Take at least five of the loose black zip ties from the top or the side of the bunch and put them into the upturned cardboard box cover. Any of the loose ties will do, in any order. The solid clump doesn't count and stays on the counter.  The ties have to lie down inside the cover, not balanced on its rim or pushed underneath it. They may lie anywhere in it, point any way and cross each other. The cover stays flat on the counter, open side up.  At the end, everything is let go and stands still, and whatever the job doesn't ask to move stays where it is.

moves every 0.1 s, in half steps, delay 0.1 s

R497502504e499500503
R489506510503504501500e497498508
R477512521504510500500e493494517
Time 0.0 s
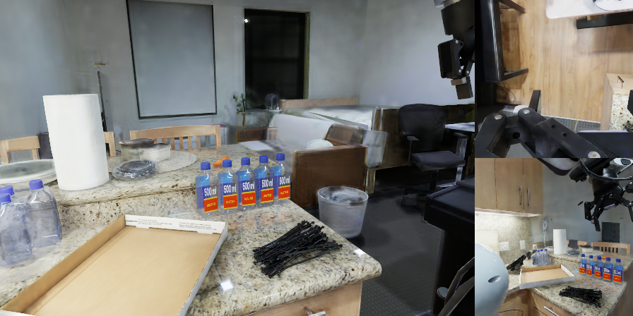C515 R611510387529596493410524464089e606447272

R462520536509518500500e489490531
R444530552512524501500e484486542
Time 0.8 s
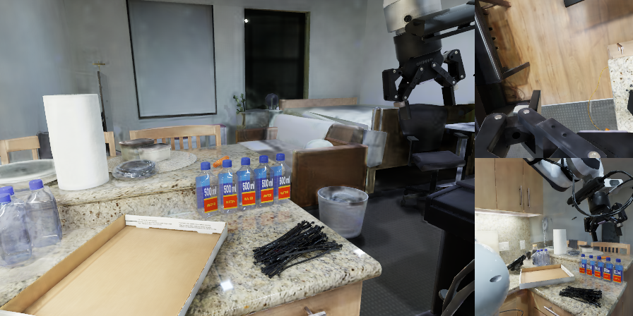C515 R589524402525597499403525498089e600443287

R369580582517556511500e461492602
R362586577516558514500e460498604
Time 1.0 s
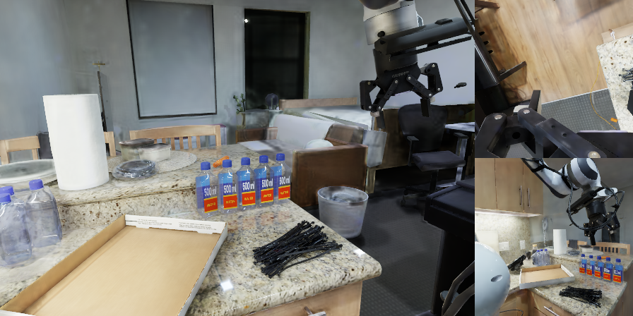C515 R582528406523597500403523509089e599443292

R359590571515560515500e458502605
R359594562514562518500e457508604
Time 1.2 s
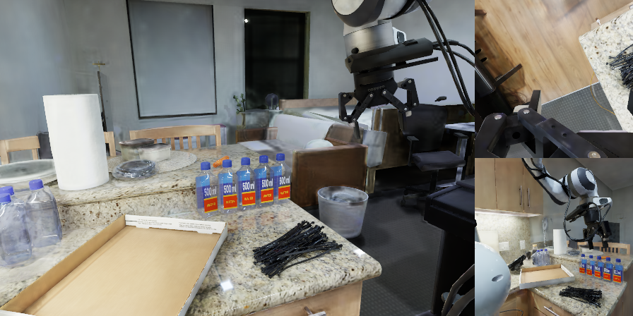C515 R572535410519598501405519523089e596443298

R360596555509562518500e458512601
R364596546507562519500e458516596
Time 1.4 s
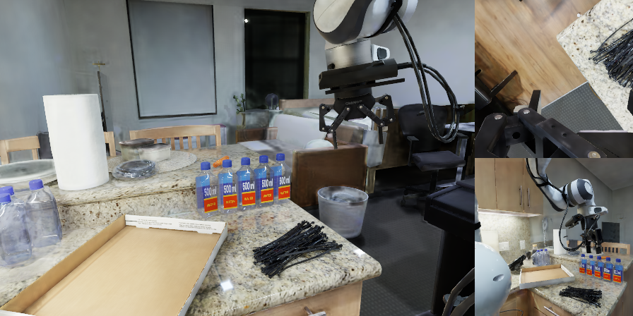C515 R562543414516599502408514538089e593443305

R369592539506560520500e460520593
R374588532505558518500e463522585
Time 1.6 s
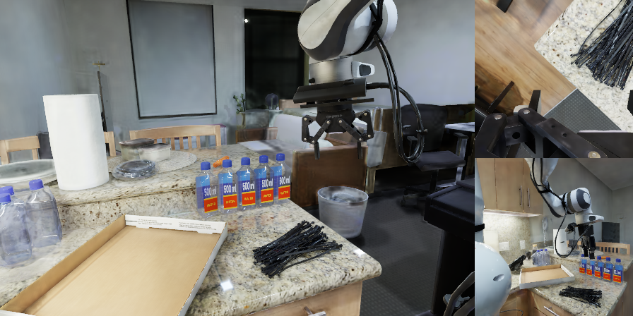C515 R550552416511599501416508554089e589445312

R384580524502554517500e466522577
R395572519501550515500e468524569
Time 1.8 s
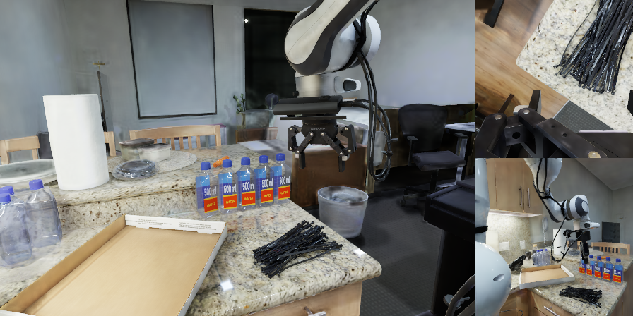C515 R544557417508600501422505562089e588446316

R406562515500544513500e471522560
R420552515500538513500e477520550
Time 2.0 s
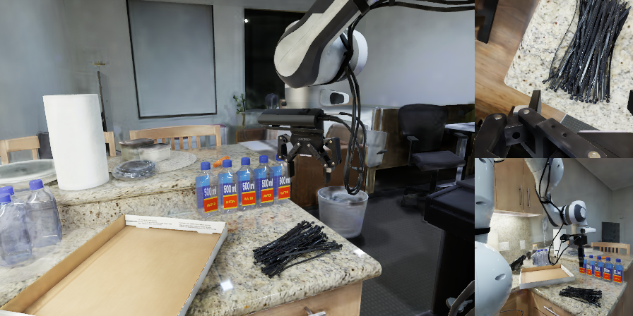C515 R538562417505600500429503570089e586447320

R436538511499530512500e481518541
R454524511500522509500e486512530
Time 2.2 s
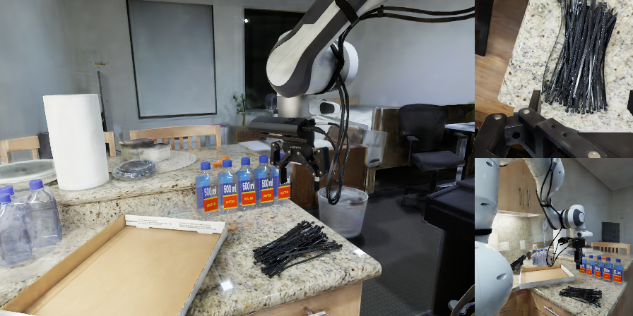C515 R532567417502600500435502576089e584449324

R470510511501514506500e492508520
R481502512500510504500
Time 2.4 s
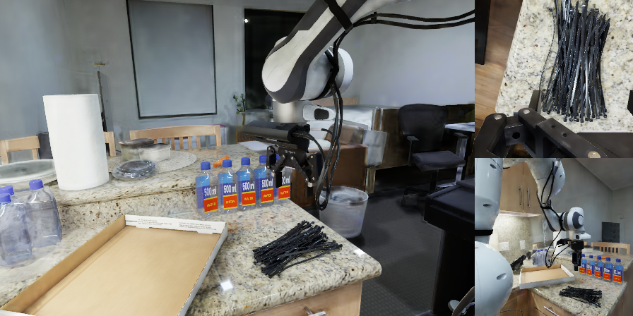C515 R531568417502600500437501578089e584449325

R486496512500506504500
R489496510500506504500
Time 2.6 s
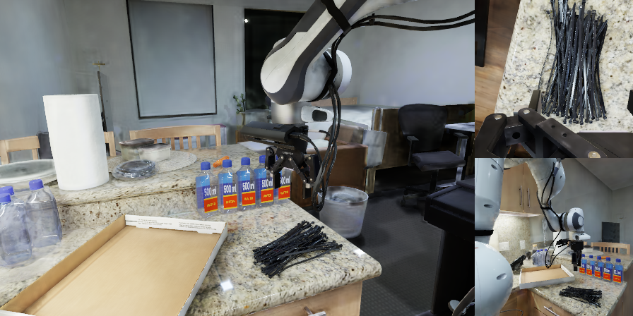C515 R530568417501600500438501578089e583449325

R491496509
R491498509
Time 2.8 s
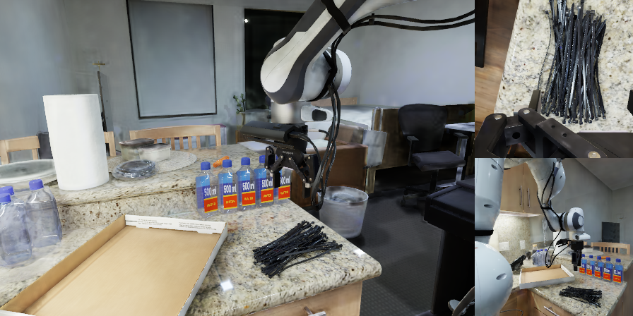C515 R530568417501600500438501579089e583449325

R491498509
R494500505
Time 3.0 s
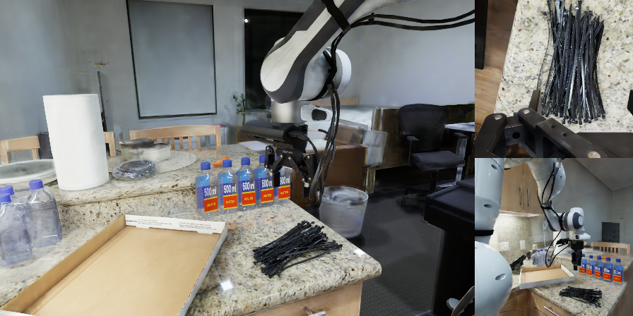C515 R530567418500600500439500579089e583449325

R495502503
hold
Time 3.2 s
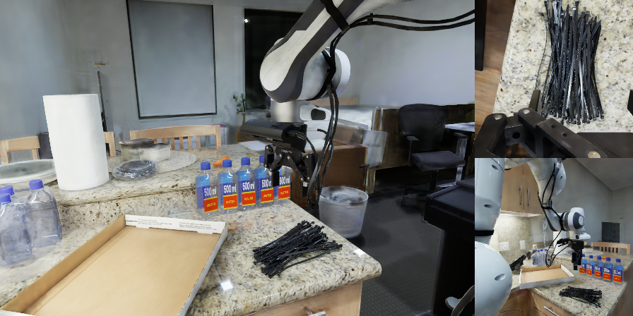C515 R529567418500600500440500580089e583449326

hold
hold
